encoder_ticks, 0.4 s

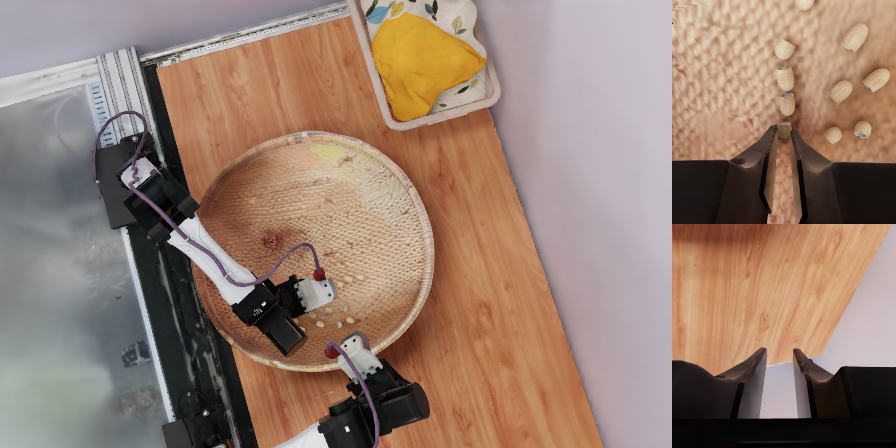R joints 6 92 90 -62 -12 -102, 389 -264 226, 40 26 -88, 84 28 47, 23. L joints -64 120 85 -44 -27 -66, 228 -45 25, 46 6 -89, 10 -99 -2, 12. Camera 282 -125 1493, 6 14 -99, 96 -28 2
2115,3090,3075,1341,1910,891,23,1325,3414,3014,1545,1745,1297,12

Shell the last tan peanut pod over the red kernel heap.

2115,3096,3075,1336,1912,892,23,1325,3414,3014,1546,1745,1296,9
